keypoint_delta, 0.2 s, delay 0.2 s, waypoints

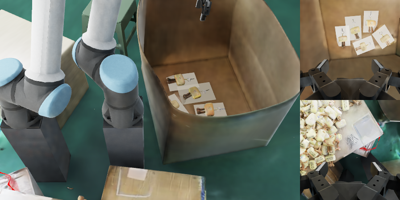R -458 631 356, -1 100 -2, -75 1 66, 85. L 221 852 1163, -9 100 -1, 10 0 -99, 85. Camera 1064, 0 78 62, 100 0 0

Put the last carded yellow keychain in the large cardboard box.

done
